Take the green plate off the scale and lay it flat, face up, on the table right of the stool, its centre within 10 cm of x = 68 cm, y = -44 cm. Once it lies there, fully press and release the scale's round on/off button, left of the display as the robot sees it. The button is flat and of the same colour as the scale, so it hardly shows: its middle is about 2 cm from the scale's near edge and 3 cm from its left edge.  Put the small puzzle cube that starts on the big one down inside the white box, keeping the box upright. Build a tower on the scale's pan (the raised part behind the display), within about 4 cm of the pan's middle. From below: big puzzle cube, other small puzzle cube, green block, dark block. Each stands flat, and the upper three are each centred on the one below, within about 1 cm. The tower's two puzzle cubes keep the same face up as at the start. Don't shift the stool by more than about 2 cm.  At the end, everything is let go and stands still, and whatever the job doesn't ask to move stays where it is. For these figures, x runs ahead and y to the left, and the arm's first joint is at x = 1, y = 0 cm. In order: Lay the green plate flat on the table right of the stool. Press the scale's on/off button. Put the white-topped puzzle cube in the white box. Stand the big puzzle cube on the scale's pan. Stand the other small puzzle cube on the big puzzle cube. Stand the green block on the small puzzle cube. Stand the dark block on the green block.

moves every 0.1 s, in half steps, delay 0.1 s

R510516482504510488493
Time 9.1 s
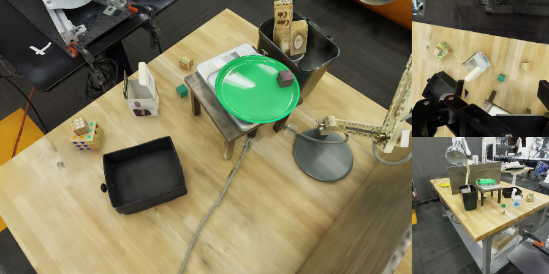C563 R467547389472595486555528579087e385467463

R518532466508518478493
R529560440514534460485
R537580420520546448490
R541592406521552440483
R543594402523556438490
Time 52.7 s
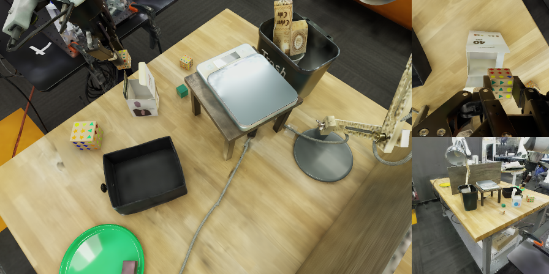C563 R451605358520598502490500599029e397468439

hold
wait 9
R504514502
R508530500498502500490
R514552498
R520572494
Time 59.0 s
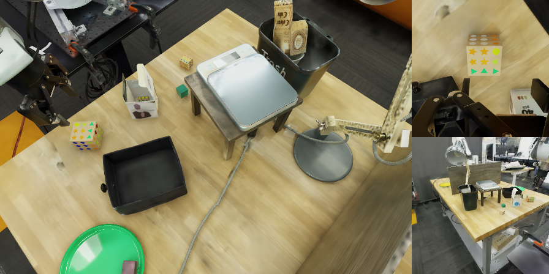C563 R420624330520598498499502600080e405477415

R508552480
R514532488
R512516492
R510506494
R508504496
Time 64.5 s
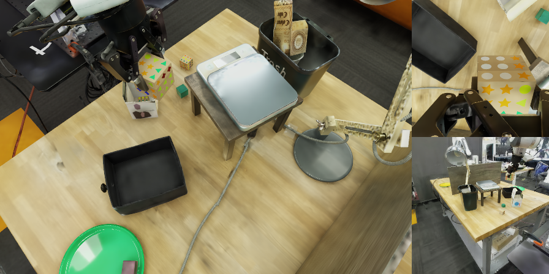C563 R483591337519597487557500582057e412473430

R662482520504554506490
R666504514504554506490
R660522508502548508490
R656532503502546508490
R626542497500538510490
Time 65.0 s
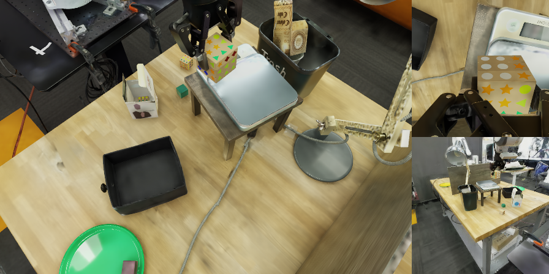C563 R513592343516597484578497563057e424478429

R600548491500532510490
R560548485500522510490
R532546484498514508490
R512536484498510508490
R506528486498508506490
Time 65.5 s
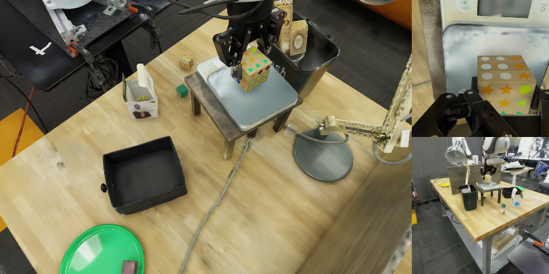C563 R522601343513598484584498555057e434484426

R506514488498506504490
R506506490498504504490
R504506490498504504490
R504506490498504504490
R504506490498504504490
R504506490498504504490
R502506490498504504490
R500506494498504506490
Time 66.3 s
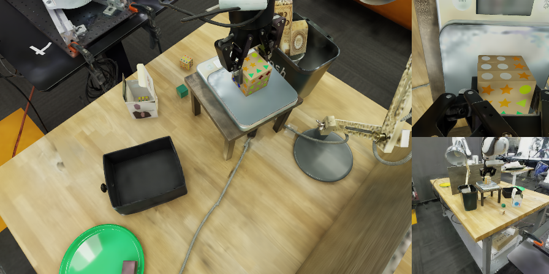C563 R523602342513598483585498553057e436486425

R498506496
R496506500
R494506502
R494506504
R492506504
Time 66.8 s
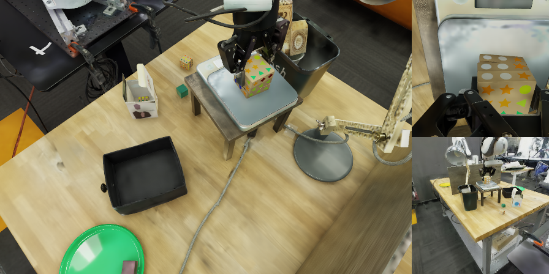C563 R524602341511598482585500552057e436486425

R492506504
R492504504
R492504504500500502521
R492504504500500502521
R492504504500500502521
R496500504500498500514
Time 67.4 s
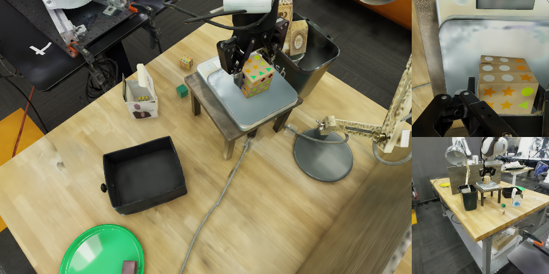C563 R523604341510598483585501552073e437486425

R490472520
R484450534
R465430560
R445416587
R417444615502490498495
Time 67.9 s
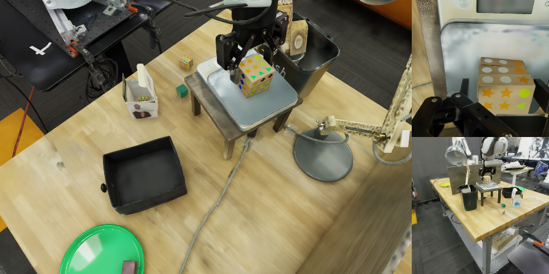C563 R522599344510598481585502553078e434484427

R395478635504482498495
R381518645504476498492
R377542645502472496500
R383562643500468494493
R389570639500466494500
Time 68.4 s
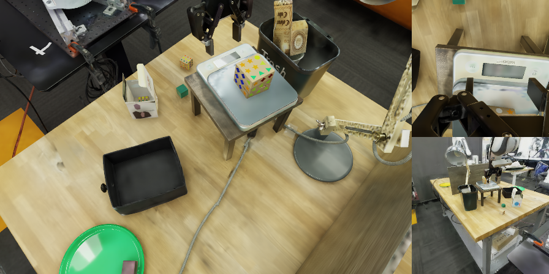C563 R503605367509598484578503563066e421475435

R397578631500466492492
R403582625500468492500
R409588615500470492491
R415590607500470494494
R433588587500472494500
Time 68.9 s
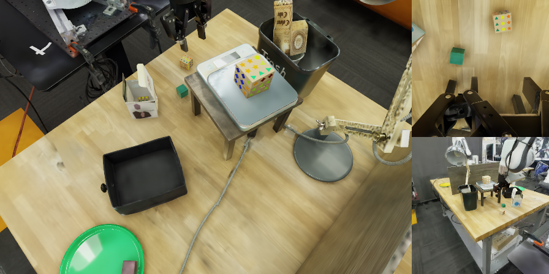C563 R487624389513598487565501576054e420474436

R447588567500476494500
R468572534498480494500
R482558512498484494500
R494532498498488494500
R500512492498492494500
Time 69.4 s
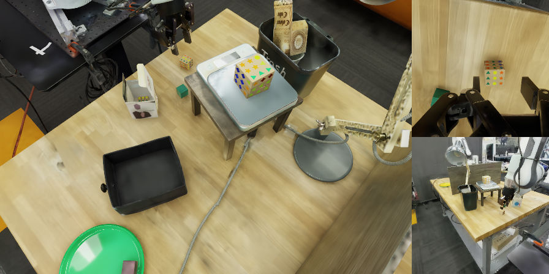C563 R481637396514598489557500582054e426477433

R504496490498494494500
R508488490496496494500
R508486490496496494500
R506488492496496496500
R504490494
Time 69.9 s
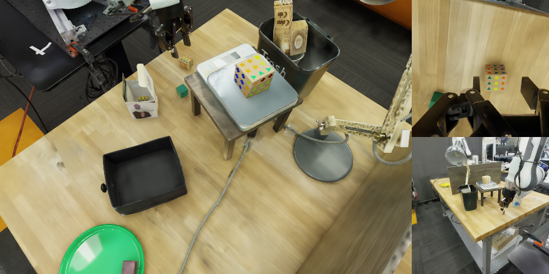C563 R482637395516598489556500583054e428479431

R500492496
R500492498
R500494500
R500494502
R500494502
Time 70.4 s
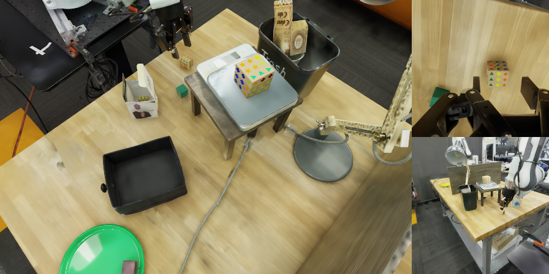C563 R482637395517598488555501583054e428479431

R498496504
R496498504
R496500504
R494500504
R494500504
R496500504
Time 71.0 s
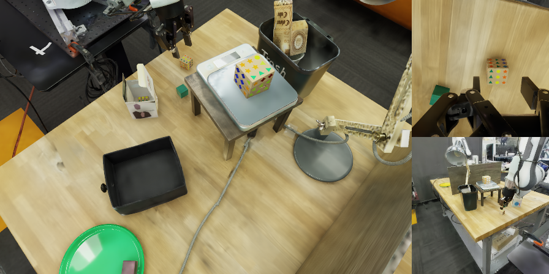C563 R482636395517598488555501583054e427478431

R496500504
hold
hold
hold
hold
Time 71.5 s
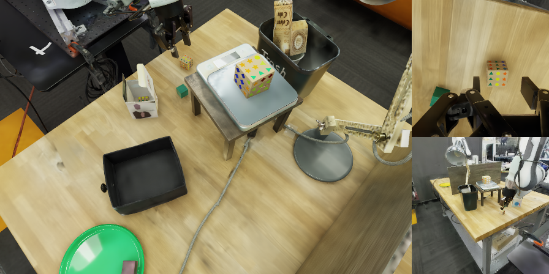C563 R481637395516598488555501583054e428479431

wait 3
R504516496
R508530494
R512548492
R516564490502498498500
R522566486
R524566484
R522552482
R520538484
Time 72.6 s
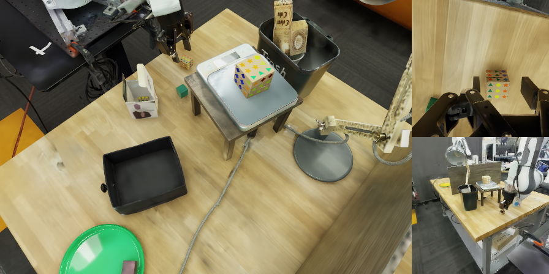C563 R482644396515598489555500583054e433483428

R518526486
R518520488
R512516490
R506512492
R502508496
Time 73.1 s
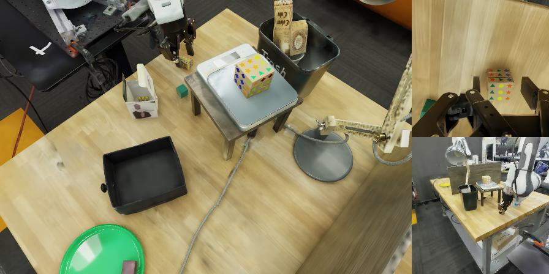C563 R484647394517598489555499584054e436486425

hold
R500498502500500500460
R500496504500500500460
R500496502498500502460
R500496502498500502460
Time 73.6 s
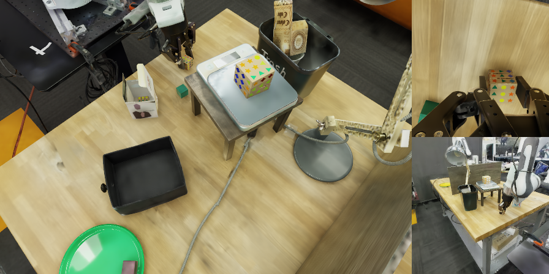C563 R484647394518598489554499584030e436487424

R498496502498500502470
R498496500500500502470
R496496500500502502470
R496496498
R496496500
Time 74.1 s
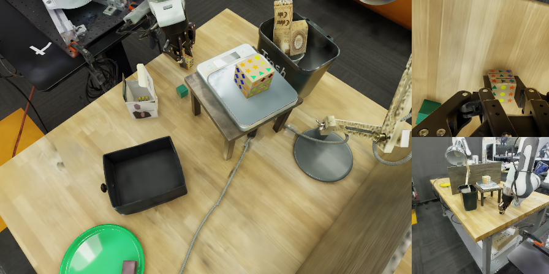C563 R484647394517598489554500584030e437487424

R496496500
R498496502
R498496502
hold
hold
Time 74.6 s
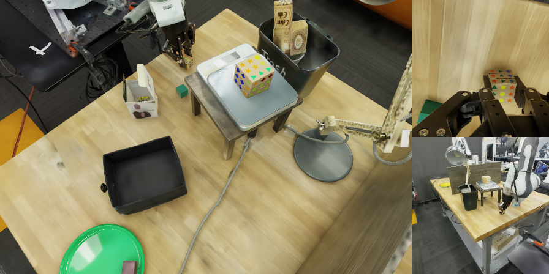C563 R484647394517598489554500584030e437486425

hold
hold
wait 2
R498474502
R496448502
R508406486500506498490
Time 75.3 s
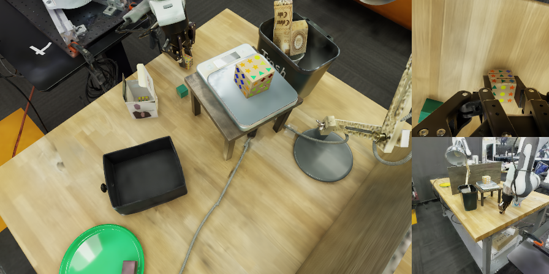C563 R485644393516598489555500584030e432483427

R520372472500512498490
R536348450498518498490
R547340434498522498490
R559340423498524498490
R567346419500526498490
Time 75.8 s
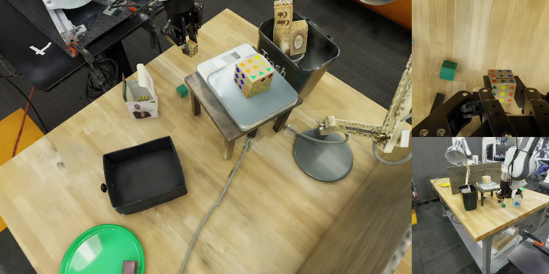C563 R492618384516598487565499576030e419474435

R569354415500526500490
R571362409498526502490
R571366405496526502490
R573368401496526504490
R575372397496524504490
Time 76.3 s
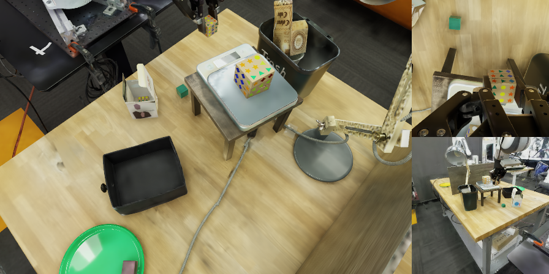C563 R503593372515598487576497565030e410470439

R577374393496524504490
R581420379494522504490
R589468363494522506490
R583536363496516508490
R579586367496510508490
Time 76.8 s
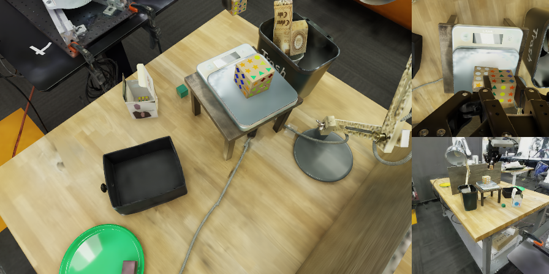C563 R515572356514598484584497554030e414472437

R567598389498504506490
R557590407
R545560432
R534534448
R526520462
